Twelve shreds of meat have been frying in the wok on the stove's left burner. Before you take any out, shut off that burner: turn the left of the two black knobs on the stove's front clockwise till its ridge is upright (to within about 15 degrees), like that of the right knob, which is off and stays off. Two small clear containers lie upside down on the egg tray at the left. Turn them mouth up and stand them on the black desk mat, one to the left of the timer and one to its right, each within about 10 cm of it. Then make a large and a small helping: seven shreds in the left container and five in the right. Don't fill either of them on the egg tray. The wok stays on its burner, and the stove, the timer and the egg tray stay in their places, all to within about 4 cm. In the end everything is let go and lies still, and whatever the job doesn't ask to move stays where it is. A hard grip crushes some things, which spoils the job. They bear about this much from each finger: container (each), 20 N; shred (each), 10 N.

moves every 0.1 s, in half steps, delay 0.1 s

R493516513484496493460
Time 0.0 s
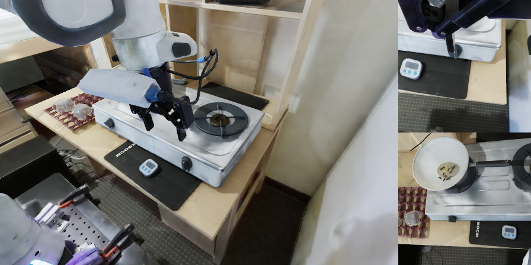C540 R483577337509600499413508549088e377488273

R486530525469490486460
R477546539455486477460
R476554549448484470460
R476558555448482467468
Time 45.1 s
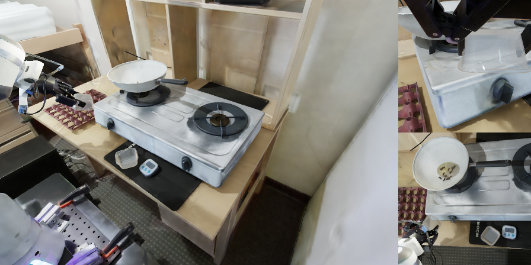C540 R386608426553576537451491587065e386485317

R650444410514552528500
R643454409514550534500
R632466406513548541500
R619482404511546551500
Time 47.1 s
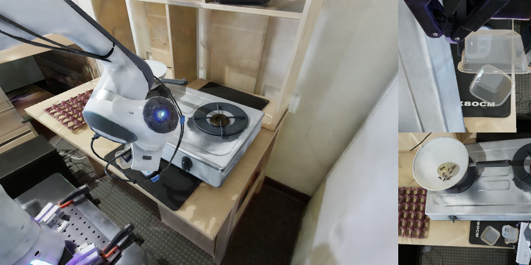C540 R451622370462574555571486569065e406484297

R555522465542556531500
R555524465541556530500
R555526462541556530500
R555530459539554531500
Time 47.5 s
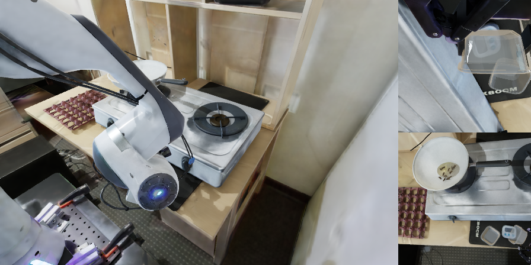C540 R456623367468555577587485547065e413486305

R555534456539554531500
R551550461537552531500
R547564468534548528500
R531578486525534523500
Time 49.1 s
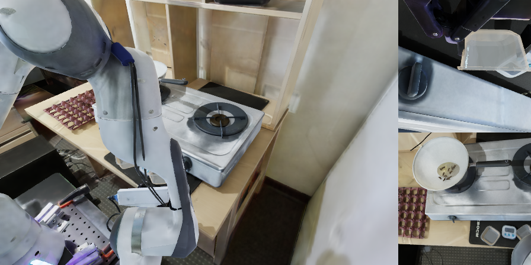C540 R466647363498520598600497502065e452521333

R500506486
R500500492500500506500
R499496493501500507500
R497494494501500507500
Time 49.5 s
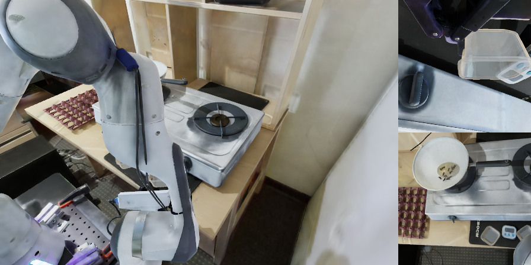C540 R467649361499521598600497502065e453522333

R497494494501500507500
R497494494501500507500
R499494496501500507500
R500494497
R501496499
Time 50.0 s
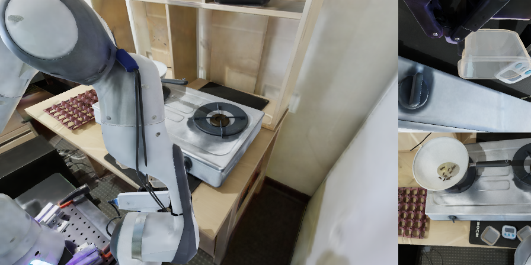C540 R466649360498521598600499502065e453522333

hold
hold
hold
hold
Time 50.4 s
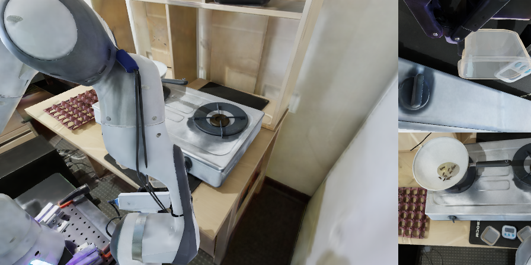C540 R467649360498521598600501502065e453522332

hold
hold
R499498501499500499520
R499498501499500499520
R499498501499500499517
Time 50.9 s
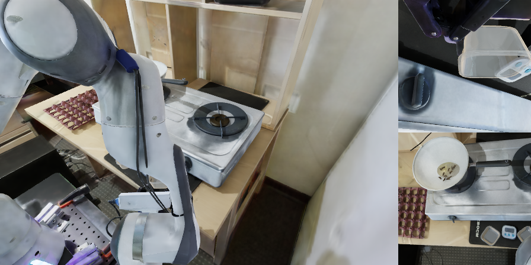C540 R467649360498521598600501502072e453522332

R499498501499500499508
hold
hold
R499490479
R500482455
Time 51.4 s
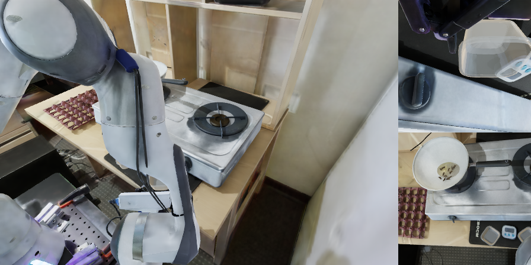C540 R467648360498520598600501502084e453522332

R500472435
R503462421
R505430436
R503402452
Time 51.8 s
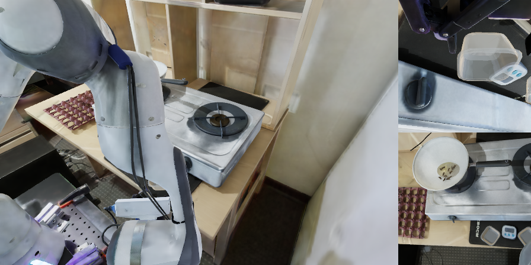C540 R466646352496522597600501504084e453520330

R499380484503494494460
R493366510500484494460
R486380537496466490460
R477398554492454489460
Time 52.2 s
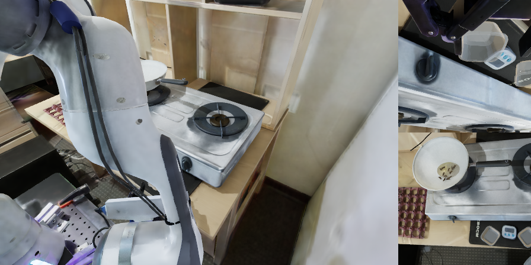C540 R466631348492521597600498508068e446509324

R471422562489446486460
R473440561487442484466
R477454556486440483475
R481460552485438482484
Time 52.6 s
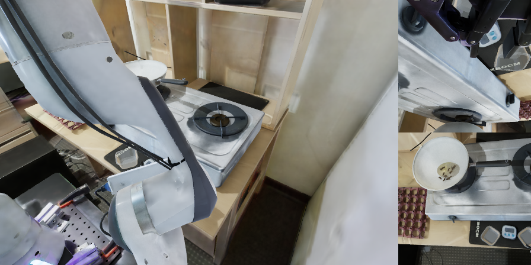C540 R461618356468525591593492535032e432496320

R484466552486438480493
R486468554486438480500
R487470558486440477500
R488474562486440477500
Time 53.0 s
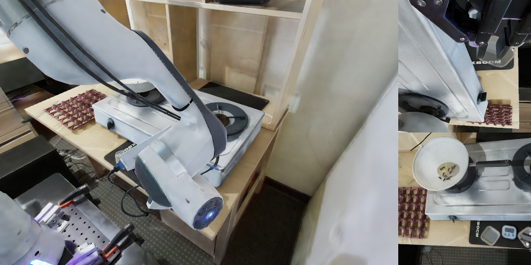C540 R457612364443533576576487563020e425493320

R491474565487440476500
R493476566489440474500
R495480569490440473500
R497484574490440470500
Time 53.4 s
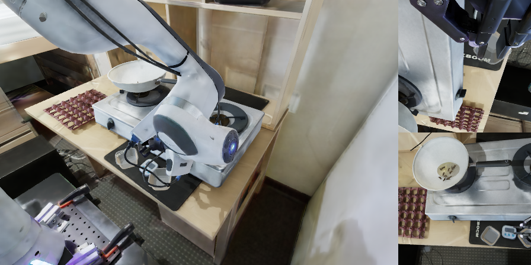C540 R454607373428543554552482584020e421492322

R500486576492442469500
R501488581493442467500
R504492583496442467500
R507496586497442466500
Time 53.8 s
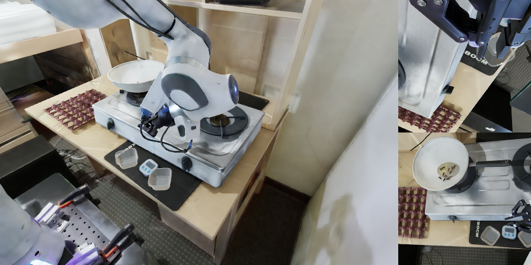C540 R452603384423555531521478595020e418492326

R508502591499442465500
R509508595502442465500
R505512602503440463500
R502512605506440463500
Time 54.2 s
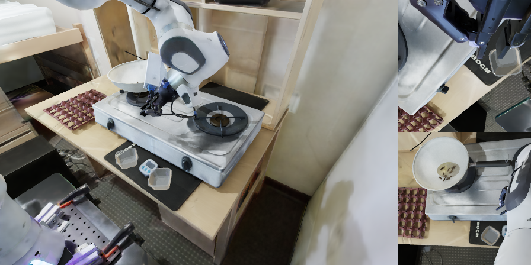C540 R452599396428568510491476597020e415493331

R498512612507440462500
R492508617509440463500
R485506624511440463500
R481504629513440462500
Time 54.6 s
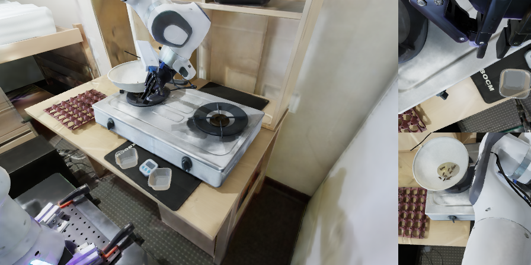C540 R450598409439579497465477591020e412495336

R477502636516442462500
R470502640517442463500
R463500647520444463500
R458500651521444462500
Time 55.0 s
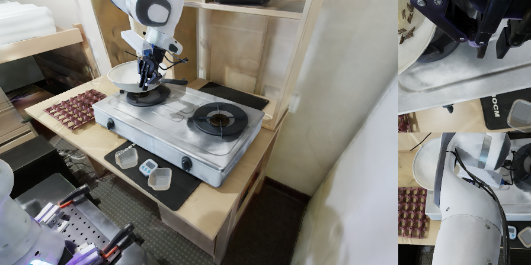C540 R445594430460591490435480574020e407497342

R454498655523444463500
R451498658523444463500
R451498658523446463500
R453500657523446463500
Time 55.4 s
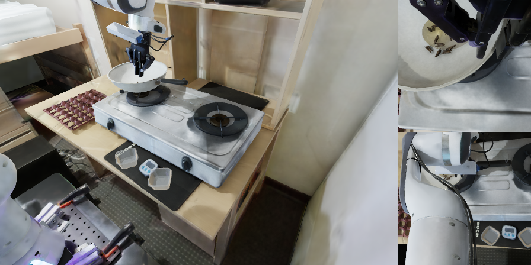C540 R437590451480598494416486553020e401500348

R460510650519452468500
R467518643514458472500
R482532630510468479500e501586583
R495544620506476486500e512598586
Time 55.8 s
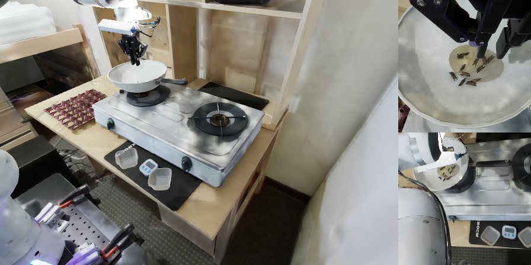C540 R430587471496600503406495534020e397506354

R504550603503482492500
R511552588501488496500
R510548567497490497500
R503540548494492500500
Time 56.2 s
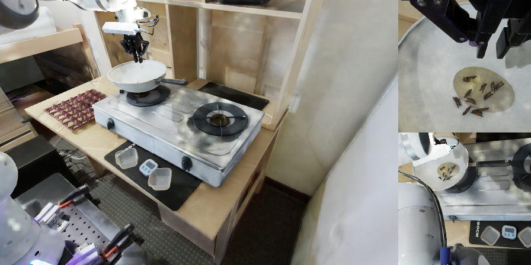C540 R431590484502600507404500529020e398515363

R496532533494492503500
R490526521494492503500
R486524514496492504500
R483524508496492504500
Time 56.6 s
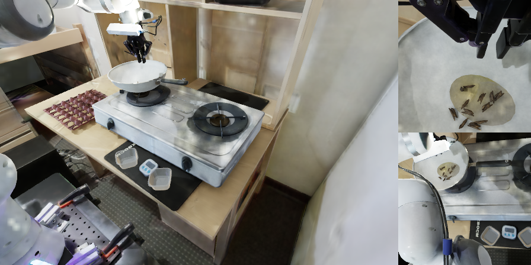C540 R433592488503600507404501528020e400521367

R483524506496492504500
R484526504496494504500
R487524504496494504500
R491518506497496503500
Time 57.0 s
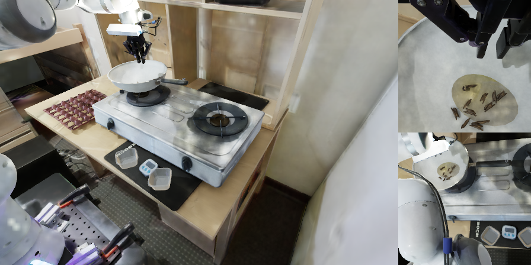C540 R432593488502600505404501527020e400523368

R496508504
R497500503
R496494501
R496494499
